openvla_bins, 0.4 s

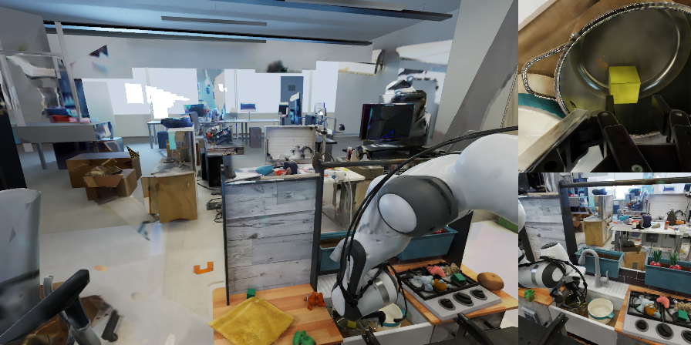R 340 522 893, 13 86 50, -93 -8 37, 41. Camera 711, 0 -96 -28

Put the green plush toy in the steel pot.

110 73 98 120 167 152 113
